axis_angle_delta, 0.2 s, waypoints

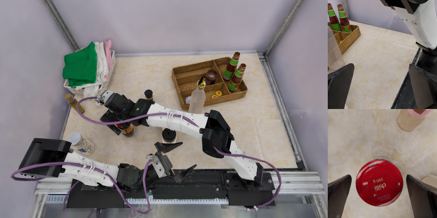R 242 237 134, 39 57 -73, 83 -56 0, 85. L 62 -32 218, 48 -86 16, -87 -49 -1, 88. Camera -110 22 860, 49 3 -87, 0 -100 -4

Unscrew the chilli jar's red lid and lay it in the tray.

right position: -0.1 0.0 -0.1; rotation: -0.26 0.12 0.96 0.3; gripper: 5.0
left gripper: 8.8
